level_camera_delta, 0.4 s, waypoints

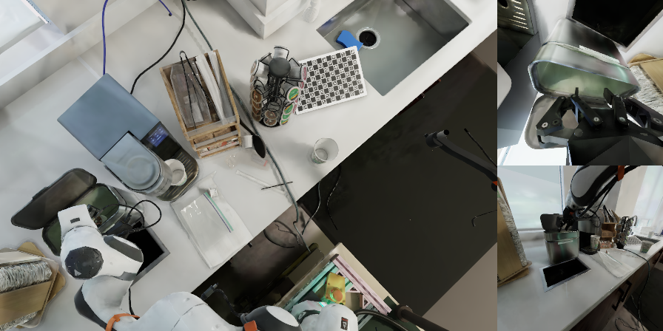R -499 960 19, -49 83 27, -48 1 -88, 63. Camera 1188, 0 98 19, 100 -1 0

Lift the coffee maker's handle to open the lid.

R500483504500501502504
